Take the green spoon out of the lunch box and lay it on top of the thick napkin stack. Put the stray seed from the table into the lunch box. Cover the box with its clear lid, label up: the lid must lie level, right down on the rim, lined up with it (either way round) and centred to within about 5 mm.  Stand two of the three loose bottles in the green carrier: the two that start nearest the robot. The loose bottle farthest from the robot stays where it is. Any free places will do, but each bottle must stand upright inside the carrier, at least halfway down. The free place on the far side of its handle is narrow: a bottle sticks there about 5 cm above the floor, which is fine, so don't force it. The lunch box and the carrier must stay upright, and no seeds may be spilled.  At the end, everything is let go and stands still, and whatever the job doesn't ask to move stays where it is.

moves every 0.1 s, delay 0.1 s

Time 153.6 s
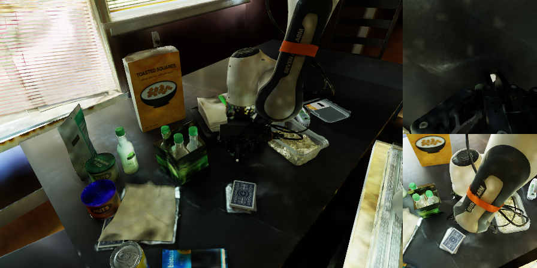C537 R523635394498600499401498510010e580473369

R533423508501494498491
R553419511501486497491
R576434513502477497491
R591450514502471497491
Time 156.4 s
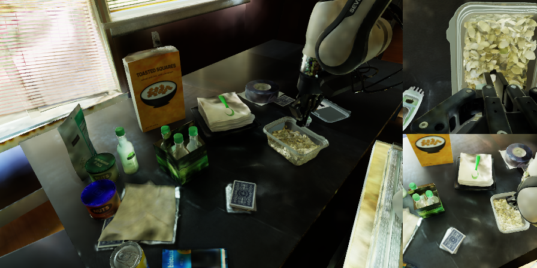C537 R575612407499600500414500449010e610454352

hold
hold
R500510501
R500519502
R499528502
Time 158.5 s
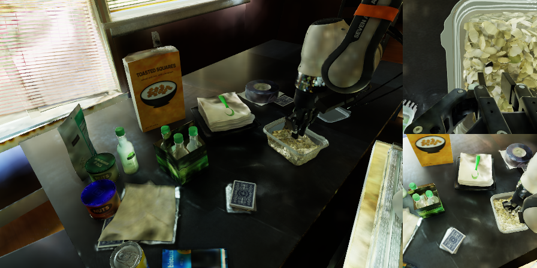C537 R575624407500600500414500449025e608461366

R501497499
R501497499
R501497499
R501497499
R501497499
R501497499
R501498499
R501498499
R501499498
R501499498
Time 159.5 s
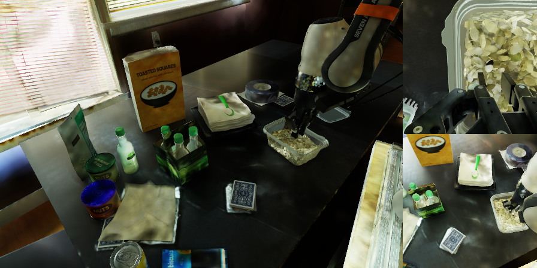C537 R575624408500600501414500449025e608461366

R501500498
hold
hold
hold
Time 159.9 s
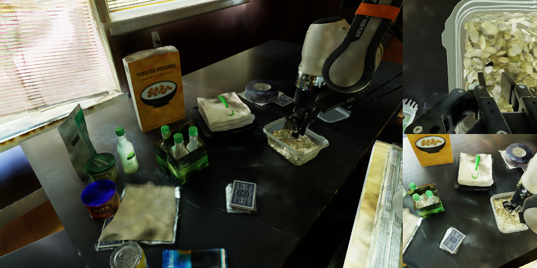C537 R575624407500600500414500449025e608460365

hold
R500488500
R500477500
R511464511499501500500
R524455521
R542461539499502499500
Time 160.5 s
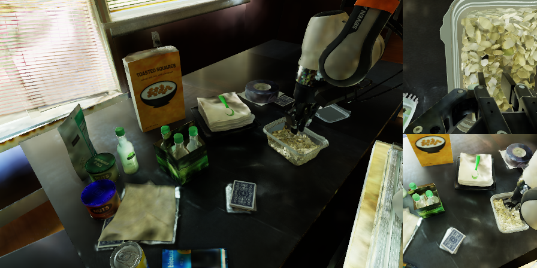C537 R575618409499600500413499451025e610458361

R553471550500502499500
R557485558499502499505
R555495563498502500505
R553502567497503501506
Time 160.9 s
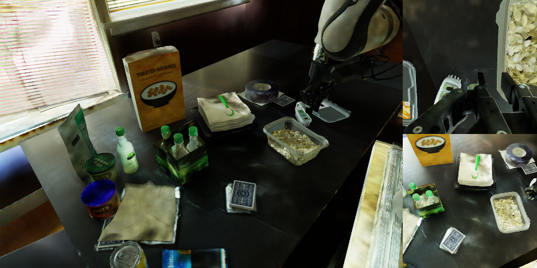C537 R590608423501600502412502453028e615454354

R552507570497503502500
R552511571496503503500
R552513572496503503500
R552515573496503503500
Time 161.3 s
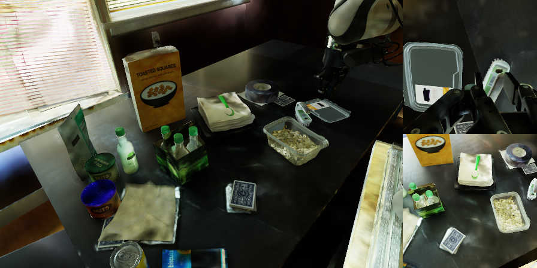C537 R610606443502600502409503458031e623459361

R552517574497503503500
R551525573497503503506e524544553
R550533572497503503506e523551555
R541546561497502503506
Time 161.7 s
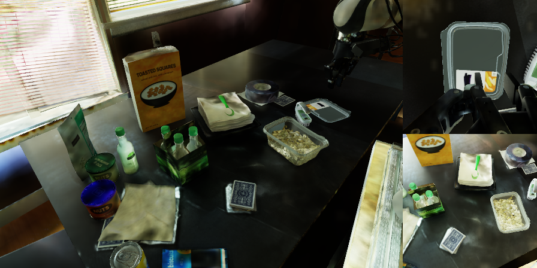C537 R627607463502600502408503462038e629467372

R532557552497501503500
R517562537497500503500
R508562526497499502500
R501552518497499501500
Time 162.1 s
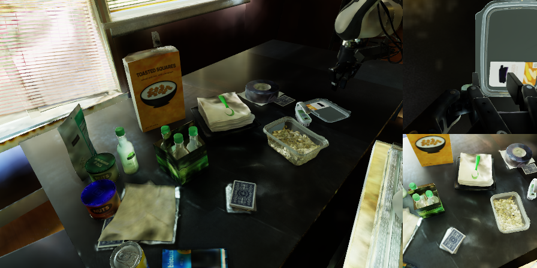C537 R635618472501600501407501464038e634477381

R499542514
R499528512
R501519510
R502514509
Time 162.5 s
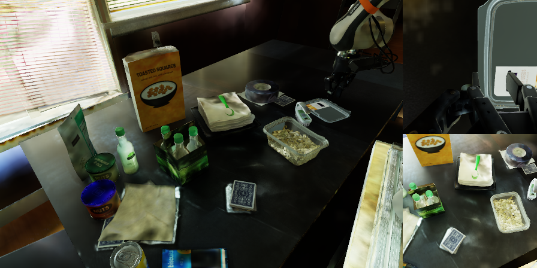C537 R635627474500600499407500464038e635484387

R502512507
R502512506
R501512505
R500509504
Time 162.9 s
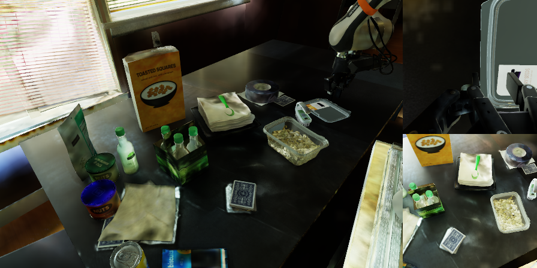C537 R635629476501600499407500464038e635486388

R500506503
R500502502
hold
R500500500
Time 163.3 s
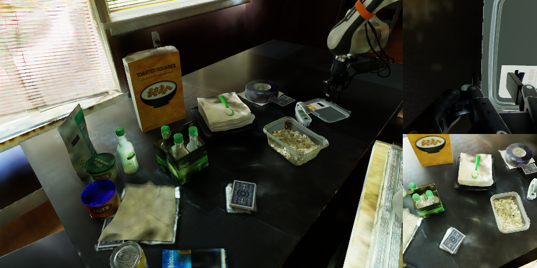C537 R635631476500600499407500463038e634487389

R500500500
hold
hold
R500498499
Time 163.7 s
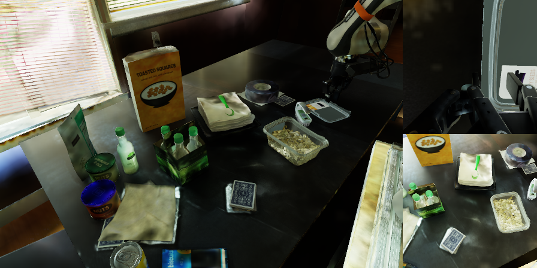C537 R635632476500600499407500463038e634488390

R502504500
R503510501501499500500
R503514501
R503517500
R503513500
R502508501
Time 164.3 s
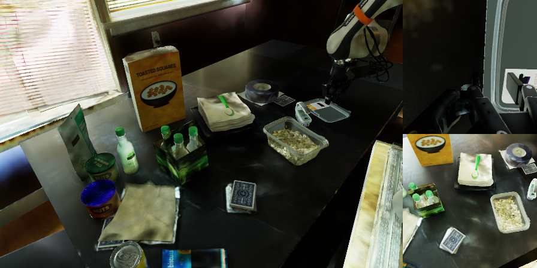C537 R635636476500600500407500462038e635490391

R501502501
R501499502
R501499501
hold
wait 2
